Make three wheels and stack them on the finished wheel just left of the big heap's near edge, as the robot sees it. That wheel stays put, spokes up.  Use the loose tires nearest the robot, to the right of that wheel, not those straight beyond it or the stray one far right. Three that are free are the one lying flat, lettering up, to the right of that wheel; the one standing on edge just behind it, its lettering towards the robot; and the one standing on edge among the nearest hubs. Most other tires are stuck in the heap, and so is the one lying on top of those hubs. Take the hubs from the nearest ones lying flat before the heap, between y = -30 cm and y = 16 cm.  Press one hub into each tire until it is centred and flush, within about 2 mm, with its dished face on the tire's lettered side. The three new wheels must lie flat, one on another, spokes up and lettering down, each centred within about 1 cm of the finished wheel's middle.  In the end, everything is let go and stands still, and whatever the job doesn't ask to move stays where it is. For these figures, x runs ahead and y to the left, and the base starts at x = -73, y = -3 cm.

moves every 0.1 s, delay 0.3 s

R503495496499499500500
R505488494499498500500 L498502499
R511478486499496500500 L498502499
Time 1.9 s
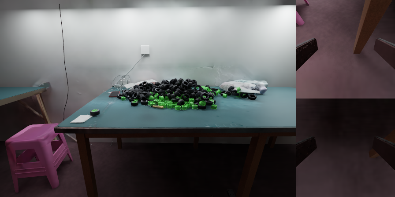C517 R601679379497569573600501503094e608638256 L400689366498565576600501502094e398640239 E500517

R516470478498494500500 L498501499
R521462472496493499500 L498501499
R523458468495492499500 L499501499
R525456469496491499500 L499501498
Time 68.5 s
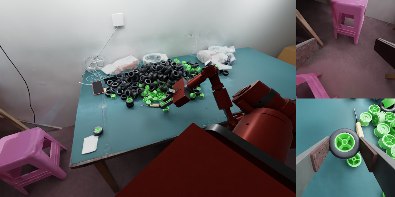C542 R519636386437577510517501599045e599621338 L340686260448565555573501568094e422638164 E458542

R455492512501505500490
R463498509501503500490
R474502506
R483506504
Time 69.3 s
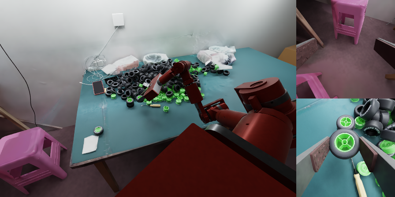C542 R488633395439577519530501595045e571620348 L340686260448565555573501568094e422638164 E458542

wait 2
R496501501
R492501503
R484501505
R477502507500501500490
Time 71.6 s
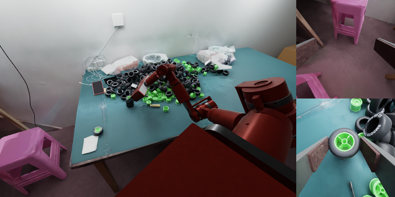C542 R471639401439577520531500595055e559618349 L340686260448565555573501568094e422638164 E458542

hold
R502497499
R504494499
R508488499499501500500
R511483497498502500500
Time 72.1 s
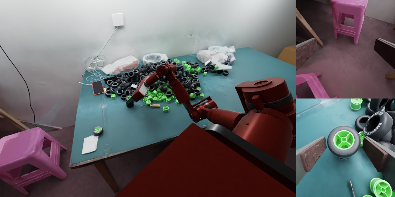C542 R471639400439577519531500595061e559618349 L340686260448565555573501568094e422638164 E458542

R513482500494510503500
R514484503489517505500
R512489508483525507500
R510492511478532509500
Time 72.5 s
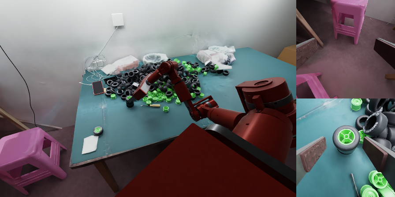C542 R474636399440578519532502595061e560618350 L340686260448565555573501568094e422638164 E458542

R509495512475536511500
R508497512475537513500
R508502512475537513500
R508505512474537514500
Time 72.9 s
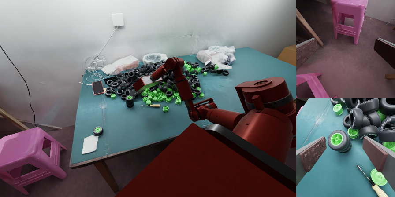C542 R479630403439576523563528572061e558618349 L340686260448565555573501568094e422638164 E458542

R508508513474537515500
R508511513475536515500
R505512511479530513500
R502512510483524511500
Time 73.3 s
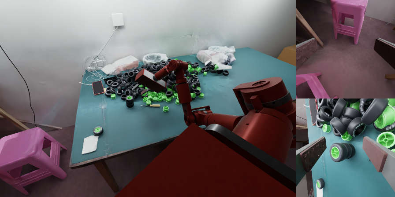C542 R484631409439573530577564501060e552621343 L340686260448565555573501568094e422638164 E458542

R498511509489515507500
R495511506494508503500
R495507504497504501500
R496504502
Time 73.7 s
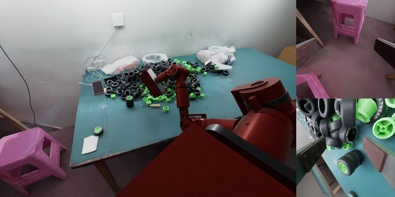C542 R485636414439572534555569453060e547623337 L340686260448565555573501568094e422638164 E458542

R499502502
hold
hold
hold
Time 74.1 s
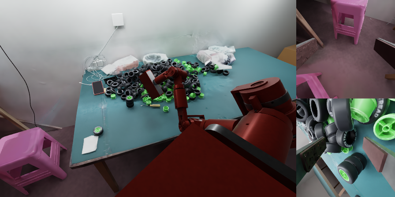C542 R484639415440572534551568447060e545623336 L340686260448565555573501568094e422638164 E458542

R499500501501500500473
R498500502501500501473
R496503503500500501488
R494504504
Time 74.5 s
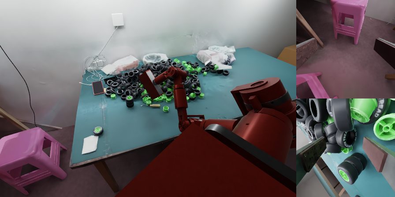C542 R484639415440572535551568447053e545623336 L340686260448565555573501568094e422638164 E458542

R492505504500501500500
R492507505
R492509505
R492509505
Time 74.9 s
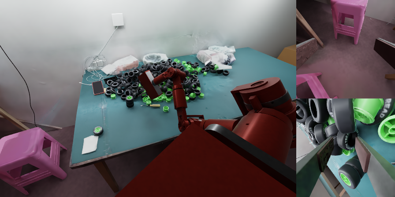C542 R482641417440572535550568447035e544622336 L340686260448565555573501568094e422638164 E458542

R494506504
R496504502
R498502501
hold
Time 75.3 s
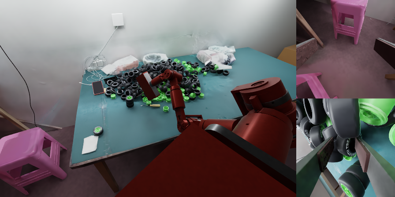C542 R479644419440571535549568446034e543622336 L340686260448565555573501568094e422638164 E458542

hold
hold
R500500500501500500493
R500500500501500500493
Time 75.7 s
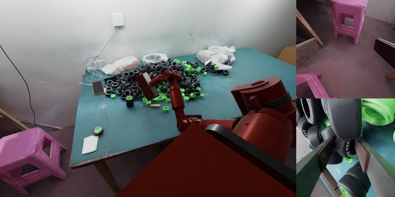C542 R478645419440571535549568446034e543622336 L340686260448565555573501568094e422638164 E458542

R499499500500500500487
R500500500500500500487
R500500501501500500487
R500500500500500500489
R500500500500500500490
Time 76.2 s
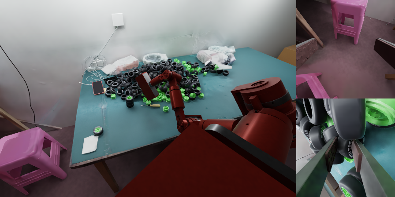C542 R478644420440571536549569447021e543622336 L340686260448565555573501568094e422638164 E458542

R500500500500500500493
R500500500500500500493
R501499499
R501499497
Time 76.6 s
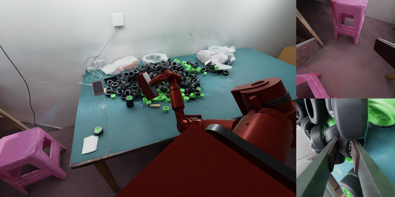C542 R478644420439571537549569447019e543622335 L340686260448565555573501568094e422638164 E458542

R502498495
R503496493
R504493490
R505490488
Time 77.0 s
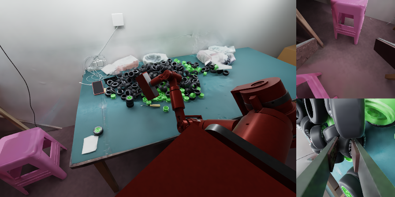C542 R478644419440571537549569447019e543622335 L340686260448565555573501568094e422638164 E458542

R510484488
R513478488500499500490
R522480487501496499490
R532483487502493499490
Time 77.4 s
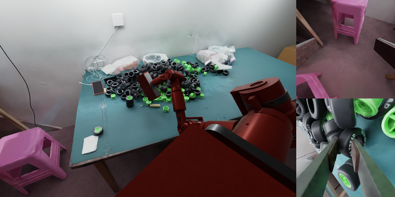C542 R481641415440571536549569447019e544623334 L340686260448565555573501568094e422638164 E458542

R543490486502489499490
R550497485502487499490
R555501485502486498490
R555501485502485499490
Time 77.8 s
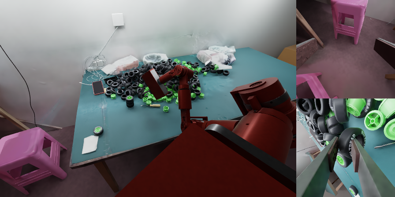C542 R491633408437571532555569453018e550624336 L340686260448565555573501568094e422638164 E458542

R555501485502486499490
R556500485503486499490
R555500484503485499490
R556501484503486499490
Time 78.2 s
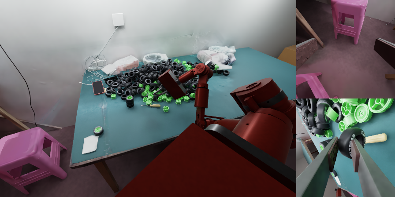C542 R514633401433571519565569469018e567625339 L340686260448565555573501568094e422638164 E458542

R555501485502486499490
R553501485502486500490
R544507488502487500490
R535513490502489499490
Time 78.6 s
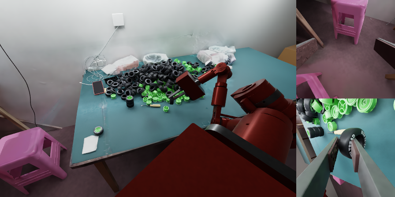C542 R538634393431572507571570487018e585624340 L340686260448565555573501568094e422638164 E458542

R521516494502492500490
R510520498501494500490
R504517499500496500490
R501513499
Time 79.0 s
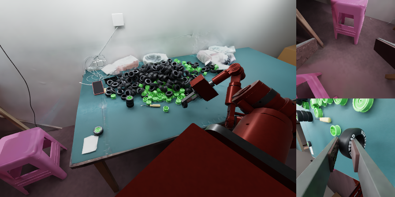C542 R555637389431572496572569503018e599620338 L340686260448565555573501568094e422638164 E458542

R500508500
R500504500
hold
hold
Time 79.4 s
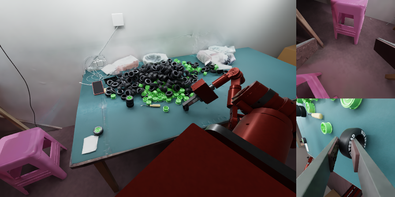C542 R557643388430572494571570507018e601621336 L340686260448565555573501568094e422638164 E458542

hold
hold
R500499501501500500516
R500499501501500500516
R500500500500500500507
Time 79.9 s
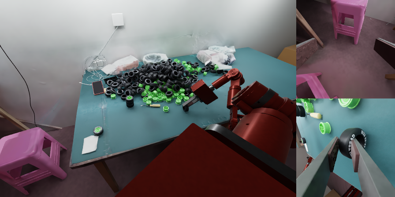C542 R557644388430572494571570507018e601621336 L340686260448565555573501568094e422638164 E458542

hold
hold
hold
R501498500
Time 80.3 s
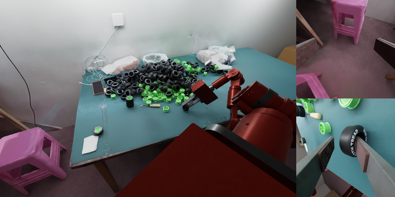C542 R557644388431572494571570507033e601621336 L340686260448565555573501568094e422638164 E458542

R503497500
R508494501
R511491501
R513489501501499498500
R513489501503497496500
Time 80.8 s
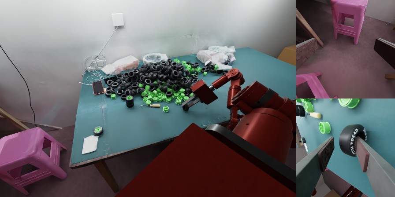C542 R558644388431572493571570507033e602621336 L340686260448565555573501568094e422638164 E458542

R509490502508492490500
R505492501511488485500
R499494500513483480500
R495496500515478476500
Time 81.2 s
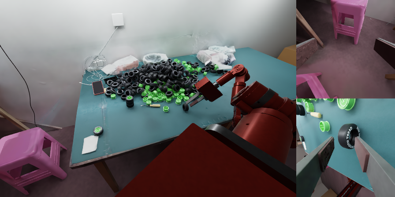C542 R563640388435575494574566513033e605617338 L340686260448565555573501568094e422638164 E458542

R493496500514475475500
R492496500512475474500
R491496501508474474500
R491496501506473474500e475479532
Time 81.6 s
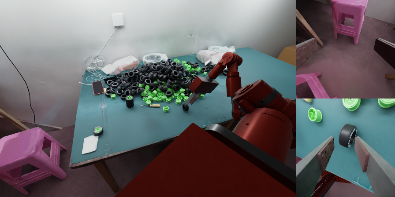C542 R562638388463593496582535546033e604612346 L340686260448565555573501568094e422638164 E458542

R490498501503474473500e469480530
R490499500501474473500
R489499500498474473500
R488501500495474472500
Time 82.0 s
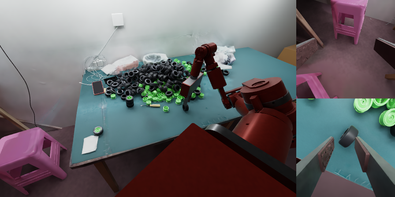C542 R559637388504600499562498579033e595604359 L340686260448565555573501568094e422638164 E458542

R489502501492476472500
R490503500490478472500
R491503499491482475500
R493504499491485477500
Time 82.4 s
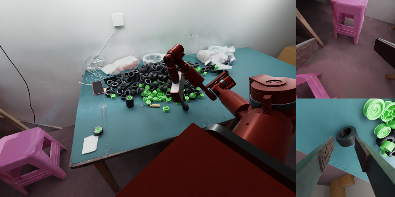C542 R555638388544590503522486597033e577599367 L340686260448565555573501568094e423638164 E458542

R497505500494491484500
R500505501497496490500
R502504501498498495500
R503503500e500510494
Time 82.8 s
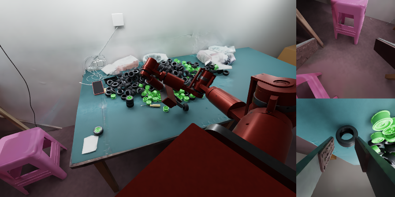C542 R552639387571571506494497600033e561597368 L340686260448565555573501568094e423638164 E458542

R502501500e500509494
hold
hold
hold
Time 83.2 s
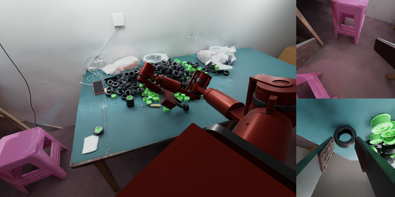C542 R553641388577564507490501599033e558599367 L340686260448565555573501568094e423638164 E458542

R501501500500499500534
R502502500500498500534
R503503501500496500518
R504504501500495500500
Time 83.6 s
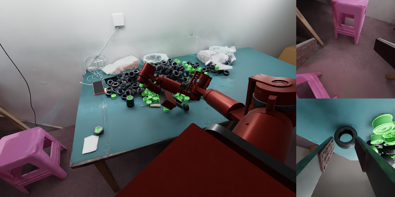C542 R553641388577564507490501599042e558600366 L340686260448565555573501568094e423638164 E458542

R507507501500497500500
R510509502e510511494
R511511502e510512493
R512513501
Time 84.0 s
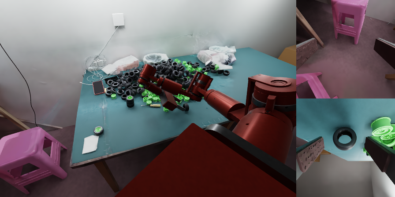C542 R553642388576564512485500599067e559601366 L340686260448565555573501568094e423638164 E458542

R509509501
R506505501
R502502501
hold
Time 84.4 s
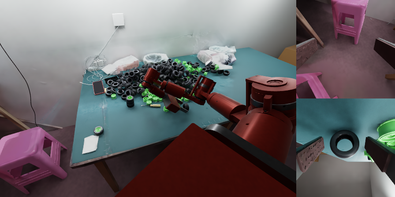C542 R558647389576564512483501599068e564605364 L340686260448565555573501568094e423638164 E458542

hold
hold
R500500500501499500460
R500500500500499500460
R500500500500500500460
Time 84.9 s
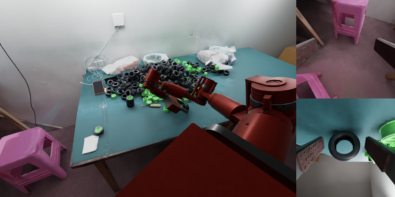C542 R560648389576564512483501599068e565605364 L340686260448565555573501568094e423638164 E458542

R500500500500500500460
R500500500500500500460
R500499500500500500460
R500496500
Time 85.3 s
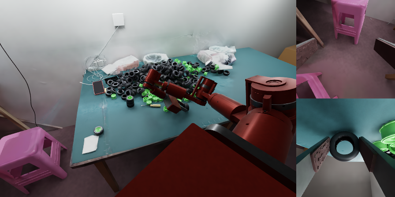C542 R559648389576564513483500599045e565605364 L340686260448565555573501568094e423638164 E458542

R500494500
R498489500500500503490
R496485500499501506490
R492485500498502512490
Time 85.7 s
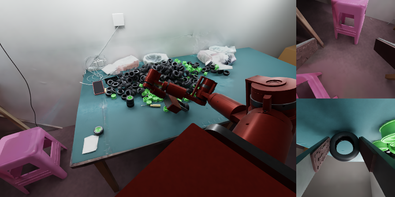C542 R559648389576564513483500599045e565605364 L340686260448565555573501568094e423638164 E458542

R488486500498502518490
R485488500497503523490
R483491500496504526490
R482491500497505527490e514503497
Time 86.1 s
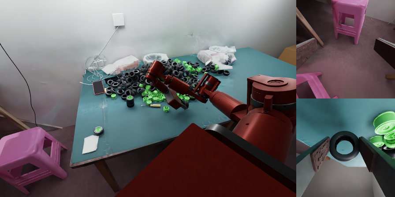C542 R557642389566574511484500599045e568602366 L340686260448565555573501568094e423638164 E458542

R481491499497504527490e515505495
R481492499497504527490
R482492500498504526490
R481496500499504527490
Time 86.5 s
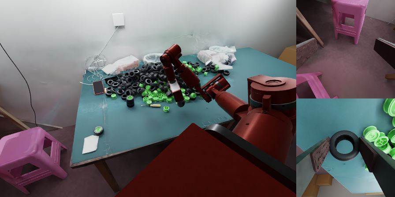C542 R549638389533594504491499600045e574602365 L340686260448565555573501568094e422638164 E458542

R482499500499504527490
R482501499499504527490
R482503499499504527490e533518473
R483505499499504526490e533519469
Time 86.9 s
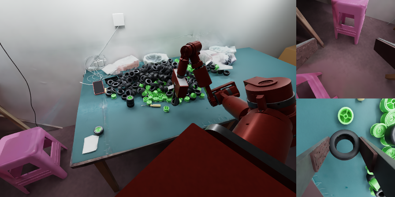C542 R540635389492600501497499600045e583606361 L340686260448565555573501568094e422638164 E458542

R484505499500504525490
R487507499500503520490
R490510499500502515490
R495511499500501509490
